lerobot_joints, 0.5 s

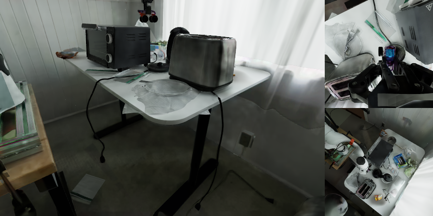R joints -7 -2 6 -120 -1 120 19, 545 -16 269, 1 -2 -100, 33 94 -2, 26. Camera 115 -648 236, 56 67 -49, 78 -63 2
{"j1.pos": -7.2, "j2.pos": -1.8, "j3.pos": 5.7, "j4.pos": -119.8, "j5.pos": -1.1, "j6.pos": 120.1, "j7.pos": 19.4, "grip.pos": 29}

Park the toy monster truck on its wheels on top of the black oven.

{"j1.pos": -2.7, "j2.pos": -2.4, "j3.pos": 9.9, "j4.pos": -117.2, "j5.pos": 0.6, "j6.pos": 116.1, "j7.pos": 15.1, "grip.pos": 0}
